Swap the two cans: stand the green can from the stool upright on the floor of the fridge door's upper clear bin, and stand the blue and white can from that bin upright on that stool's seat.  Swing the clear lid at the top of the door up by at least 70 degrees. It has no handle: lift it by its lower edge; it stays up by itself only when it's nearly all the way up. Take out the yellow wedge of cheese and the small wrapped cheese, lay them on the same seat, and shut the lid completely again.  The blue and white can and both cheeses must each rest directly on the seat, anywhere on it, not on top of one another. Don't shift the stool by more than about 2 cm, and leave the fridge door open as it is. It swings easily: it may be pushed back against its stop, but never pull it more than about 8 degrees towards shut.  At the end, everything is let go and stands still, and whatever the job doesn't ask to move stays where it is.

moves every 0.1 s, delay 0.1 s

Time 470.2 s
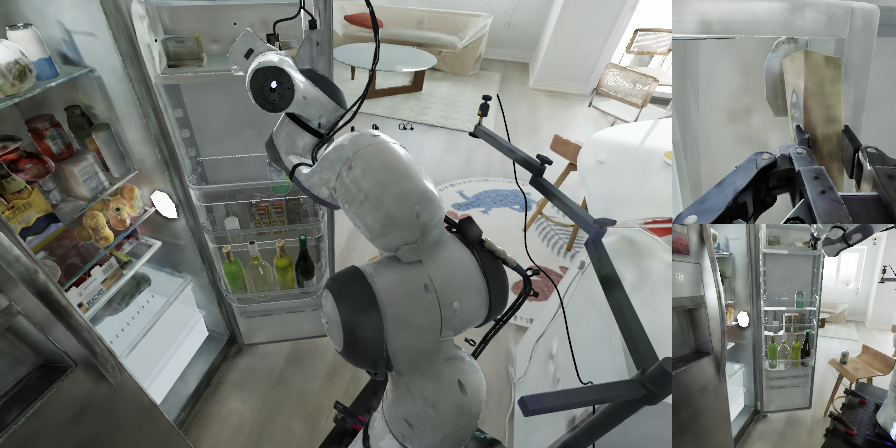C541 R467572477489520597502598480026e524585315

R499490446
R503496427499501500490
R509502415499502500490
R527522426496508500490
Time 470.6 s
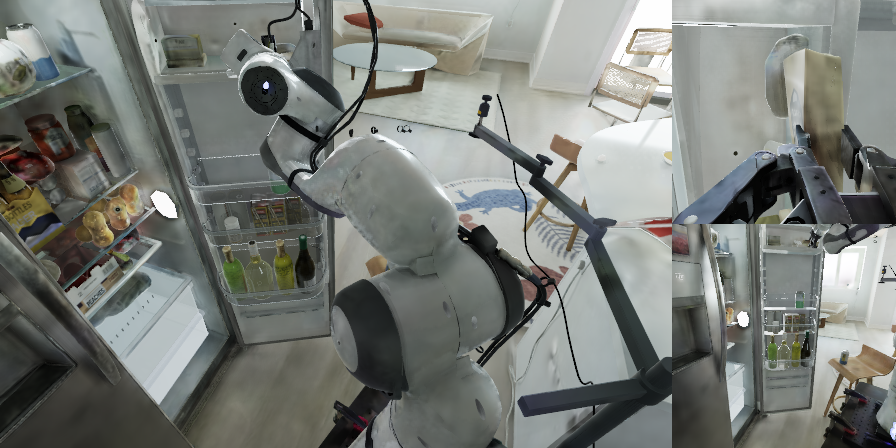C541 R466571465490523597502597478026e528584308

R542543442493512500490
R555564465490517501490
R559571484490518501490
R560565495491519500490
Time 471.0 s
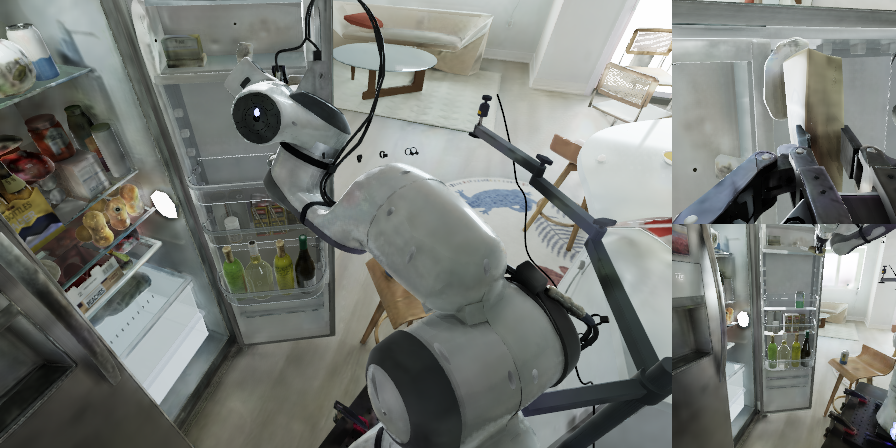C541 R478590453505535594498594465025e535584296

R559558501492520500490
R557553503493520500490
R554551504494519500490
R552551507495518499490
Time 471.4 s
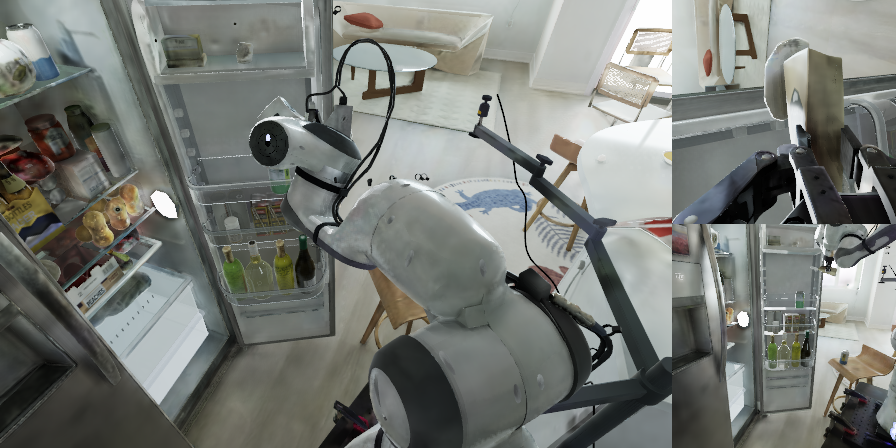C541 R496615453524549584489587453025e535584295

R551553510496518499490
R549554513497517498490
R548555515497516498490
R546556517498515497490
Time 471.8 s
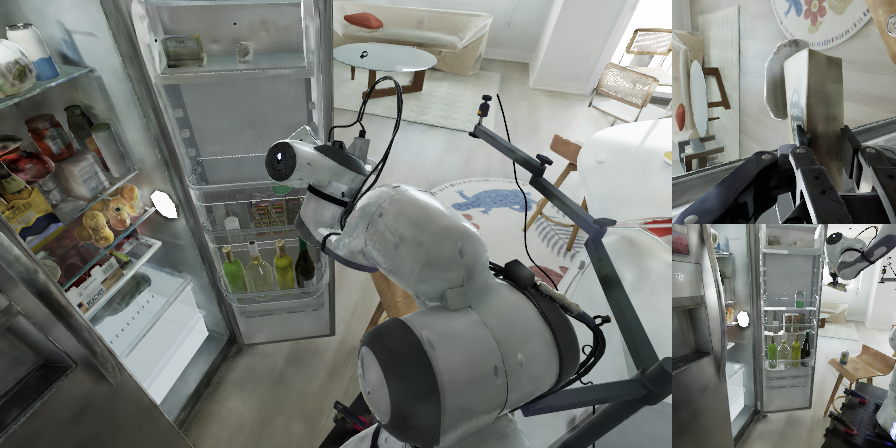C541 R512638454539557572480582447025e532584300

R545556518499514497490
R543557519500513496490
R541558519501512496490
R540560520502511496490
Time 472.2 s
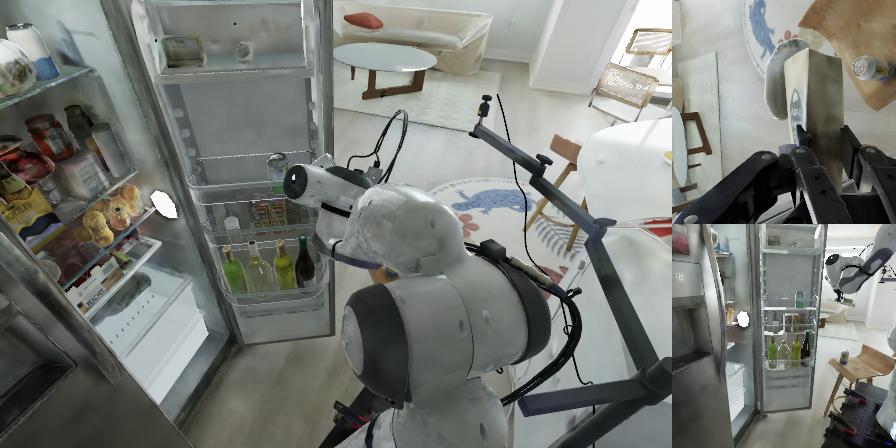C541 R527662456551561561473579444025e529584310

R538561521502510495490
R536562523503508495490
R534563525504507495490
R533564527504506495490
